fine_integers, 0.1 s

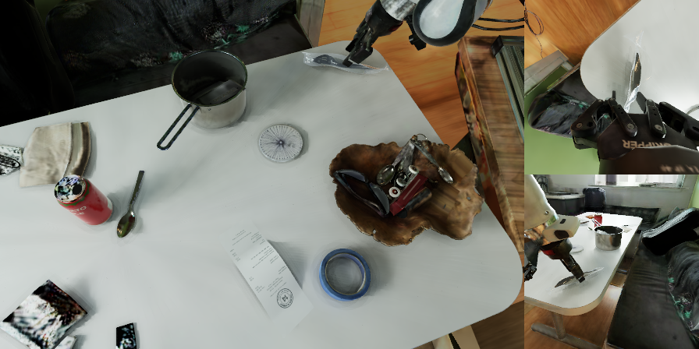R 475 -171 39, 37 -7 -93, 20 98 1, 50. Camera 640 525 680, 4 -46 -89, -100 -8 -1
47521,-17120,3880,2794,27416,-447,5045

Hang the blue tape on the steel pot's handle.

45241,-14402,9154,2292,27916,-632,4971
